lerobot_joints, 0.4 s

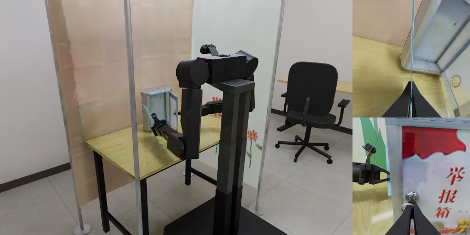R joints -18 34 45 -84 -27 32 -16, 508 -60 149, 40 92 -1, 92 -40 2, 4. L joints -10 -12 -14 98 31 -1 -5, 515 137 110, 94 -30 -16, -22 -90 38, 1. Torso joints 40. Base. Camera -774 1047 737, 72 -60 -34, -64 -77 0
{"right_j1.pos": -18.0, "right_j2.pos": 33.9, "right_j3.pos": 44.7, "right_j4.pos": -84.1, "right_j5.pos": -27.1, "right_j6.pos": 32.4, "right_j7.pos": -16.5, "right_grip.pos": 4, "left_j1.pos": -10.0, "left_j2.pos": -11.8, "left_j3.pos": -14.1, "left_j4.pos": 97.6, "left_j5.pos": 31.2, "left_j6.pos": -0.7, "left_j7.pos": -4.9, "left_grip.pos": 1, "t1.pos": 40.0, "forward.pos": 0.0, "left.pos": 0.0, "turn_left.pos": 0.0}

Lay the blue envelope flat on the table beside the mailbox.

{"right_j1.pos": -18.0, "right_j2.pos": 33.9, "right_j3.pos": 44.7, "right_j4.pos": -84.1, "right_j5.pos": -27.1, "right_j6.pos": 32.4, "right_j7.pos": -16.5, "right_grip.pos": 0, "left_j1.pos": -10.6, "left_j2.pos": -8.0, "left_j3.pos": -8.8, "left_j4.pos": 97.0, "left_j5.pos": 43.3, "left_j6.pos": 0.4, "left_j7.pos": -6.6, "left_grip.pos": 0, "t1.pos": 40.0, "forward.pos": 0.0, "left.pos": 0.0, "turn_left.pos": 0.0}
